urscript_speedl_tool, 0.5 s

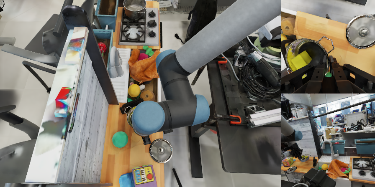R 7 684 188, -4 98 17, 25 18 -95, 6. Camera 886, 0 90 44, 100 0 0

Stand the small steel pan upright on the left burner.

speedl(in_tool([0.097, -0.249, 0.034, 0.00, -0.03, -0.16]), a=5)
rq_move(255)
